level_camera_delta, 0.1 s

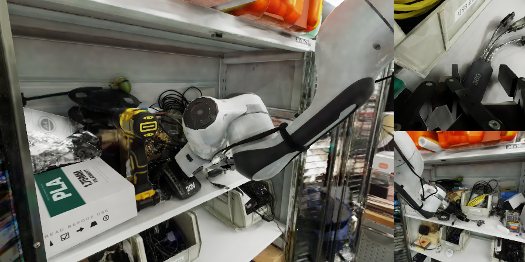R 64 271 675, 17 63 76, 97 3 -24, 53. Camera 287, 0 21 98, 100 -1 0

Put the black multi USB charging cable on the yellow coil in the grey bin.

R498499500502502502499
